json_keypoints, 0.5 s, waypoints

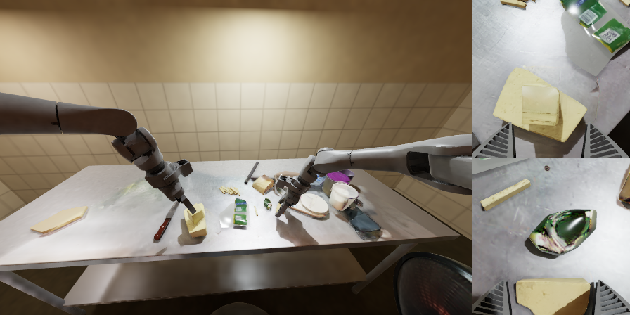R 564 -237 20, 14 27 -95, 89 -45 0, 89. L 460 220 181, 19 -18 -96, -68 -73 0, 74. Base. Camera 48 24 658, 86 -3 -50, -3 -100 0
{"right": {"points": [547.7, -269.8, 134.6, 515.2, -213.0, 20.2, 612.7, -261.7, 20.3]}, "left": {"points": [436.7, 242.1, 296.7, 428.0, 186.1, 181.0, 492.1, 254.9, 181.0]}, "base": [0.0, 0.0, 0.000]}

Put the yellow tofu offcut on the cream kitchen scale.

{"right": {"points": [547.5, -270.5, 133.9, 524.3, -216.6, 19.8, 605.7, -257.1, 20.3]}, "left": {"points": [436.3, 241.7, 296.6, 427.5, 185.8, 180.7, 492.2, 254.9, 181.1]}}
